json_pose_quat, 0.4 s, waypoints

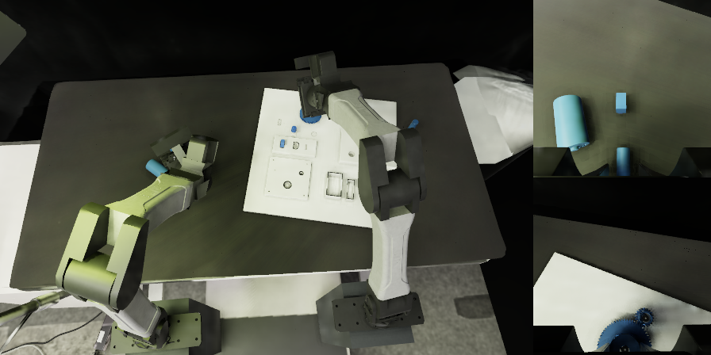R 531 -170 33, 61 10 -79, 15 -99 0, 30. L 382 173 16, 65 36 -67, 49 -87 0, 32. Camera -20 -8 877, 40 -2 -92, -9 -100 -1
{"right": {"position": [0.531, -0.170, 0.033], "rotation": [0.026, -0.943, -0.072, -0.324], "gripper": 0.030}, "left": {"position": [0.382, 0.173, 0.016], "rotation": [0.102, -0.884, -0.232, -0.393], "gripper": 0.032}}

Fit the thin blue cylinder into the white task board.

{"right": {"position": [0.531, -0.170, 0.037], "rotation": [0.025, -0.942, -0.073, -0.328], "gripper": 0.046}, "left": {"gripper": 0.000}}
